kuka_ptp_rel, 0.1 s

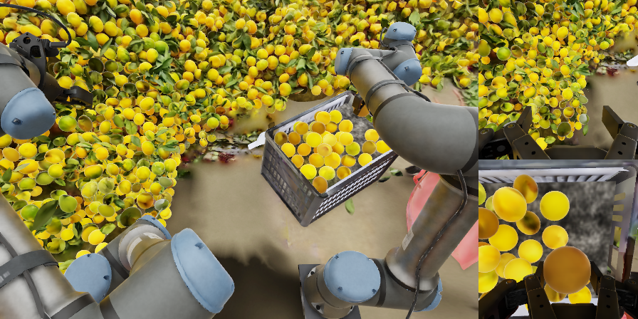R joints -96 -110 -88 -72 90 -38, 595 -520 370, -1 -1 -100, 51 -86 0, 57. L joints -45 -55 -111 -84 70 40, 378 377 601, 47 -2 -88, 0 -100 2, 88. Camera -154 -26 1125, 57 -3 -82, -2 -100 2

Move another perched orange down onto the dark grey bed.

R: PTP_REL {A1 -0.29, A2 -0.49, A3 -0.13, A4 0.60, A5 0.00, A6 -0.28}
R: GRIP(28.7)
